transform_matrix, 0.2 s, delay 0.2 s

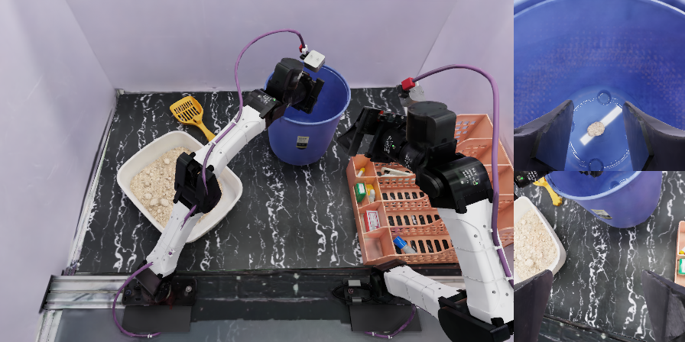R 251 -194 375, 82 31 -48, 13 -92 -38, 86. L 512 -120 240, 70 -59 -41, -64 -77 1, 46. Camera -182 27 972, 51 1 -86, 0 -100 -1
right matrix: 0.562 0.126 0.817 0.251 -0.249 -0.917 0.313 -0.194 0.789 -0.379 -0.484 0.375; gripper: 0.086
left matrix: 0.318 -0.643 0.697 0.512 -0.258 -0.766 -0.588 -0.120 0.912 0.007 -0.410 0.240; gripper: 0.046

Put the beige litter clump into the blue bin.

right matrix: 0.562 0.126 0.818 0.251 -0.249 -0.917 0.313 -0.194 0.789 -0.379 -0.483 0.375
left matrix: 0.289 -0.615 0.733 0.484 -0.193 -0.788 -0.585 -0.082 0.938 0.027 -0.346 0.294; gripper: 0.040
